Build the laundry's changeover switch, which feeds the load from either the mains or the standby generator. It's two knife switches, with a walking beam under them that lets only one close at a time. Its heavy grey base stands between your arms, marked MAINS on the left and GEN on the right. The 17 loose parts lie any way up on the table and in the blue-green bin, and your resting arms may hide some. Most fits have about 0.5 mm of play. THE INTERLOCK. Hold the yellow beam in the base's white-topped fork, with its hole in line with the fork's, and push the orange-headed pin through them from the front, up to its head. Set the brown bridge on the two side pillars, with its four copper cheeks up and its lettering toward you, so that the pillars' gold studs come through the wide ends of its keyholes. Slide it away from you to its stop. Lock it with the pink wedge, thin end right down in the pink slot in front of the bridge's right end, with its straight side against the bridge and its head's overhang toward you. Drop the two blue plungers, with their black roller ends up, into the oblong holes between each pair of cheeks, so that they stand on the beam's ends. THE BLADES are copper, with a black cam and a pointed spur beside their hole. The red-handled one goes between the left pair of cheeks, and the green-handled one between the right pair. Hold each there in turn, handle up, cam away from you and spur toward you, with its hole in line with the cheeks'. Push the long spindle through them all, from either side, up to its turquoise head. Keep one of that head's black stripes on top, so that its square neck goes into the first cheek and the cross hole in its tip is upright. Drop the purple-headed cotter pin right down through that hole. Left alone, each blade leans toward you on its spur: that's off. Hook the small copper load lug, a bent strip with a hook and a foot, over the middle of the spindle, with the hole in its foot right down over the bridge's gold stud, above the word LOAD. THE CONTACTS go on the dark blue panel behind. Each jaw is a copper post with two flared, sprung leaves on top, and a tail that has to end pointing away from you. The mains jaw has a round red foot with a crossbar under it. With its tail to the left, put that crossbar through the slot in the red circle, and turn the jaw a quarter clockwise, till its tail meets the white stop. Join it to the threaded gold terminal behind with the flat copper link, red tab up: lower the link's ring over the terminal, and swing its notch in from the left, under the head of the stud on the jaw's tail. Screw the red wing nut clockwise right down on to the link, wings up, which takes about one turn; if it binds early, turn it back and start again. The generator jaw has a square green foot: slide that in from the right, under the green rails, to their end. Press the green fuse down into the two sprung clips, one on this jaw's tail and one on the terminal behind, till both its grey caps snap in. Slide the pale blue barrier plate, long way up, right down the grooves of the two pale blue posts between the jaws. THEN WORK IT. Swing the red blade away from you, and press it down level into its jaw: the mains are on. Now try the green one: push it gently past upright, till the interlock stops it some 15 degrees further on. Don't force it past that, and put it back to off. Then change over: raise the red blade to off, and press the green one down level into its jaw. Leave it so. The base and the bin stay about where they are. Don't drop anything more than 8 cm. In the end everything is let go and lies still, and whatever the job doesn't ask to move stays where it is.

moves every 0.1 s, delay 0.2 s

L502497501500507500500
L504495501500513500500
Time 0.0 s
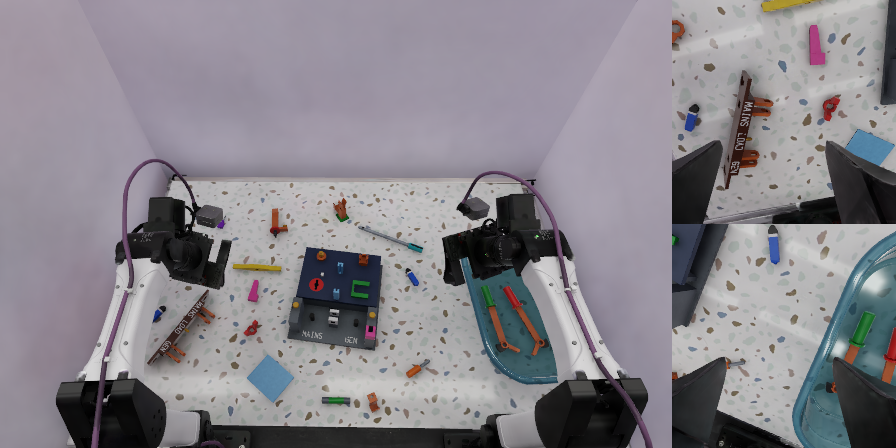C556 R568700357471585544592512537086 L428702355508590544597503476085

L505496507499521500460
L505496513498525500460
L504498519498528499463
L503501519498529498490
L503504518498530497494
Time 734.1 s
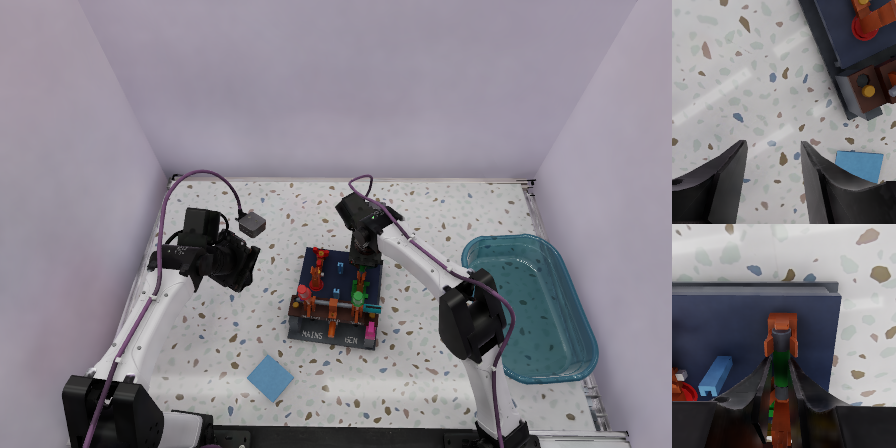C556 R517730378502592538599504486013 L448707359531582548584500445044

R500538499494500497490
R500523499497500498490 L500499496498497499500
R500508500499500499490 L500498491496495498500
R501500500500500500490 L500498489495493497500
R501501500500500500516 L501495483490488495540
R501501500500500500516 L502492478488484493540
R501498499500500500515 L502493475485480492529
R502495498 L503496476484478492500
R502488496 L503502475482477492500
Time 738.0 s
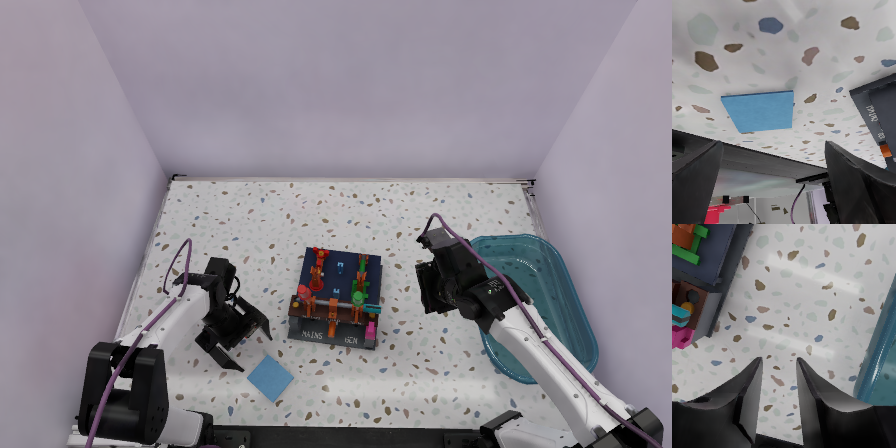C556 R550706345483582555595500530027 L453737323521597490565494576084

L497512487493499503500
L497510488494499502500
L497507489494499502500
L497506489495499502500
L498505489495499502500
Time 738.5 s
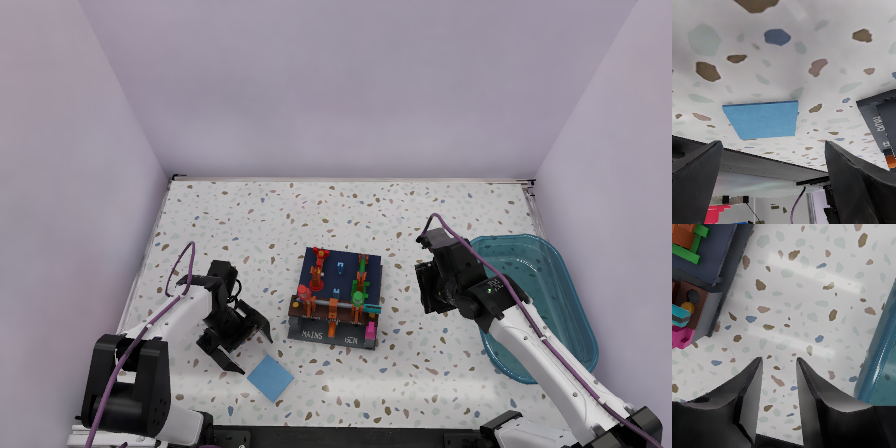C556 R550706345483582555595500530027 L453739322521597488564496576084

L498505489494499502500
L498504490495499502500
L498502493496499502500
L498501495
L499499496
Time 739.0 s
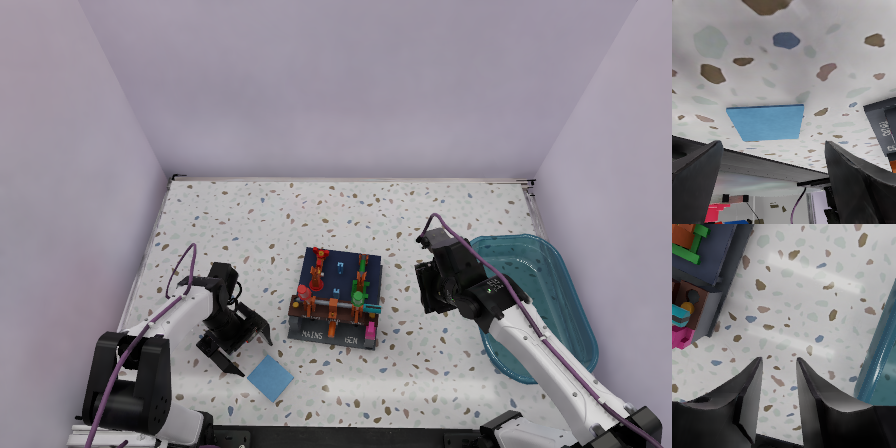C556 R550706345483582555595500530027 L453741321520597486564498577084

L499499497
L500499497
hold
hold
hold
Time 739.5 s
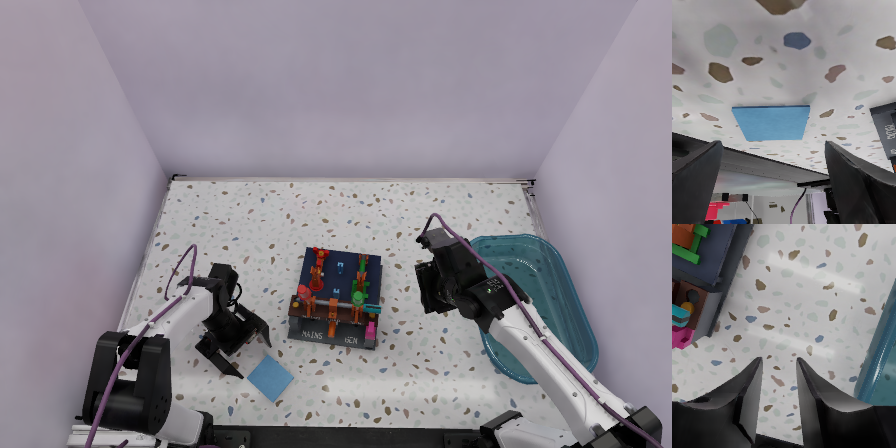C556 R550706345483582555595500530027 L452740320519597484563500577084

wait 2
L502507499
L503513498
L504517498
L505515502502500500500
L505513505503499500500
L504511507503499500500
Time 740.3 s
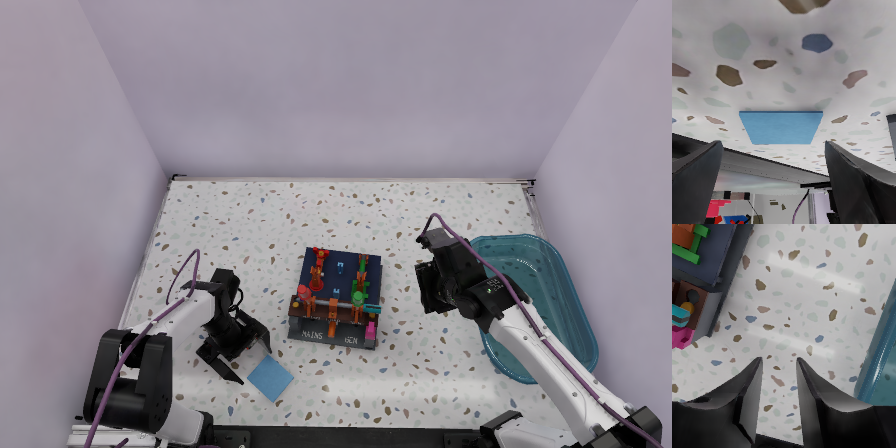C556 R550706345483582555595500530027 L453744317518597481563503577084

L504512506503499500500
L503512505
L503509505
L503508506503500500500
L503508506503500500500
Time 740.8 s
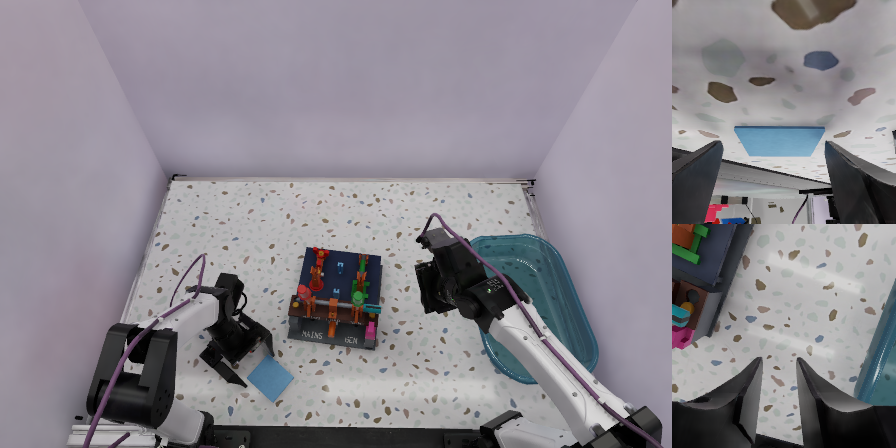C556 R550706345483582555595500530027 L453747317518597482563503578084

L502507505
L502505505
L501503506
L501503506
L501502505
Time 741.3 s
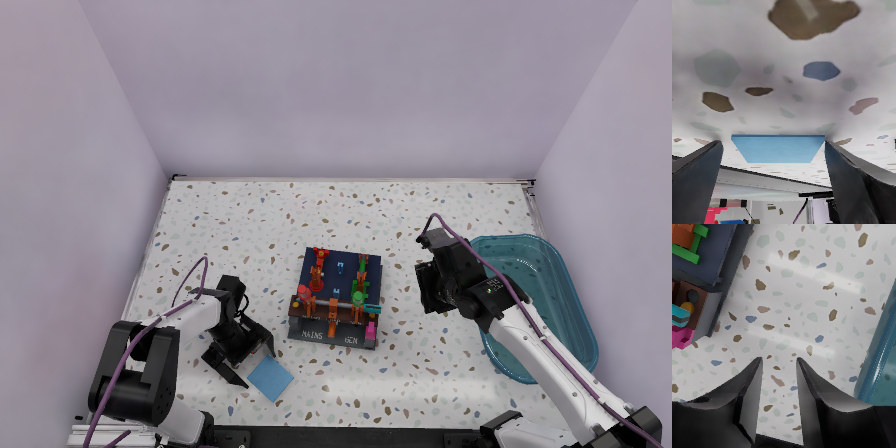C556 R550706345483582555595500530027 L454749317518597483562502578084

L501502505
L501502504
L501501503
L501501502
hold
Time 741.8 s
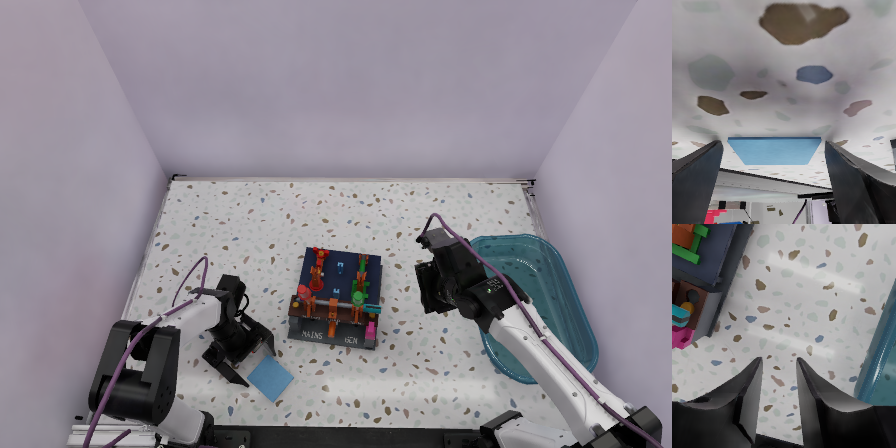C556 R550706345483582555595500530027 L454749318518597484562501578084

hold
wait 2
L500500500500500500460
L500500500500500500460
L499500500500500500460
L499500499500500500460
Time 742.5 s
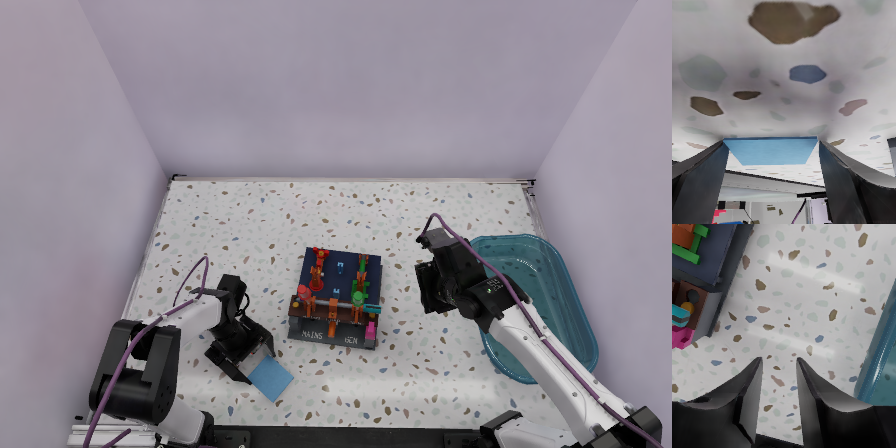C556 R550706345483582555595500530027 L455749318519597484563501578071

L499500499500500500460
L499500499500500500460
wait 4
L499496498
L499492497
L500483499501501499490
L502474502503501498490
L505464514509504494490
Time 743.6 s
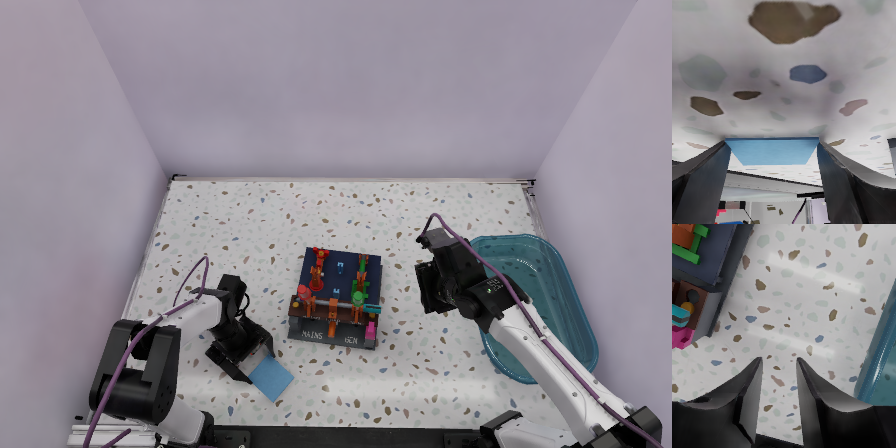C556 R550706345483582555595500530027 L454749318519597484563501578071

L508457527515506489490
L510455536520510486490
L510455537521513484490
L511457533521518485490
L511458532521521485490
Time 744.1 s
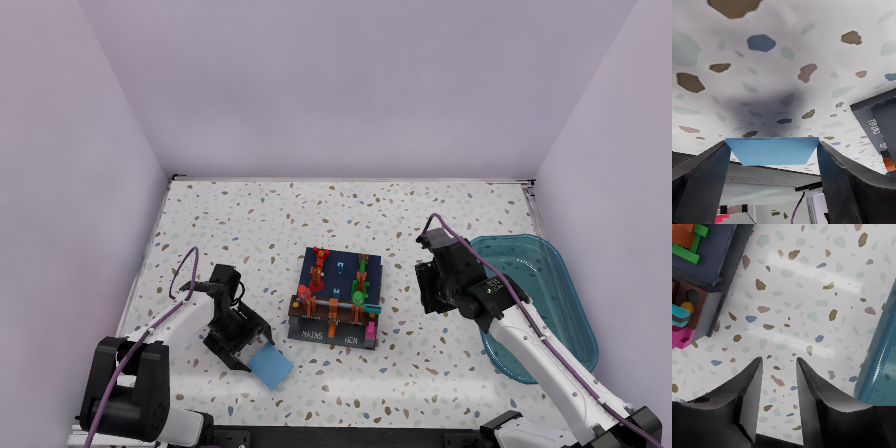C556 R550706345483582555595500530027 L455739326525597497566485574071

L512461530522524486490
L512462529522525487490
L512464528522526488490
L512466528522526488490
L511468528521526489490
